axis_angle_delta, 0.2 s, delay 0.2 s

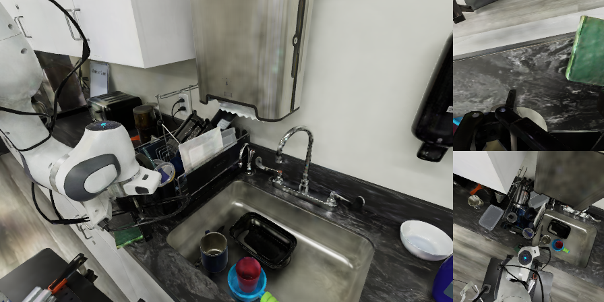R 342 3 203, 4 -1 -100, 35 94 1, 86. Camera 75 -471 742, 73 46 -51, 52 -85 -4

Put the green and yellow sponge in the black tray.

position: -1.2 4.4 1.1; rotation: -0.15 -0.09 -0.98 5.2; gripper: 8.7
